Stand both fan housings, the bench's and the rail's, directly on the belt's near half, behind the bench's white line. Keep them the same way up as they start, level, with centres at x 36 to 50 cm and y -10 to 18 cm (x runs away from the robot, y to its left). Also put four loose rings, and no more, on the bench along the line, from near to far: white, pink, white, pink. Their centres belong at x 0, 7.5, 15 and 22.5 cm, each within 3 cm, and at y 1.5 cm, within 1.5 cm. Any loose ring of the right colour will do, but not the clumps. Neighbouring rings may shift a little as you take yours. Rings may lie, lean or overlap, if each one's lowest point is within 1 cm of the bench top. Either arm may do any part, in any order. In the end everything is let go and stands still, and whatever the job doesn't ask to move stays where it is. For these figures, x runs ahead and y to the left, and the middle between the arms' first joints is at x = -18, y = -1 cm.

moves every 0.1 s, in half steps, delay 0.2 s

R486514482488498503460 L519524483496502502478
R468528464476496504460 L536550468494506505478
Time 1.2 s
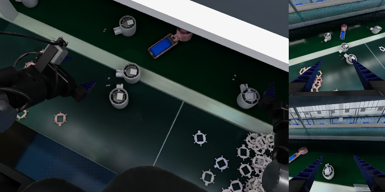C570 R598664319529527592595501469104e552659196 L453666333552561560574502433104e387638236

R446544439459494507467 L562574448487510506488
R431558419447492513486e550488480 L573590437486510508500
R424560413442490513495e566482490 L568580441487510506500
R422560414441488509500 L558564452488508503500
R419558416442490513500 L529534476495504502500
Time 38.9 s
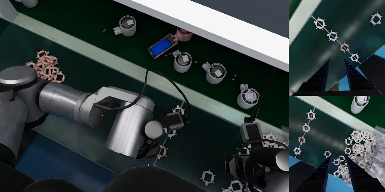C570 R561684269498597525600500507049e603608207 L495693289520598507533500406049e423631298

L433468541504498494500
L466484522
L491494509
hold
hold
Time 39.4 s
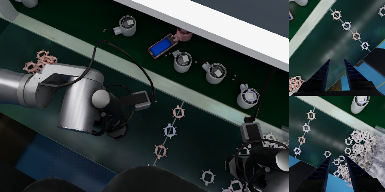C570 R561684269498597525600500507049e603608207 L481686297524597509533500406049e402619297

hold
hold
hold
hold
hold
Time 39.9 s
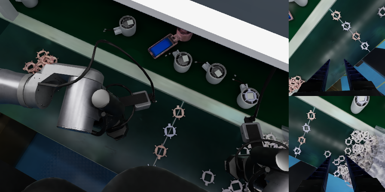C570 R561684269498597525600500507049e603608207 L481686297524597509533500406049e402619297

hold
hold
hold
hold
hold
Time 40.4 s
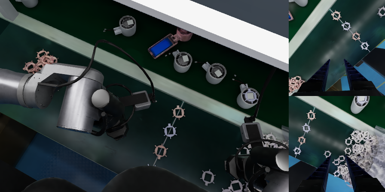C570 R561684269498597525600500507049e603608207 L481686297524597509533500406049e402619297

hold
hold
hold
hold
hold
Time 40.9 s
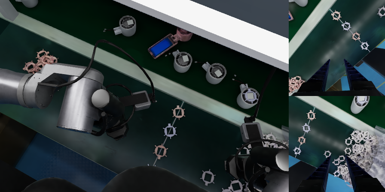C570 R561684269498597525600500507049e603608207 L481686297524597509533500406049e402619297

done
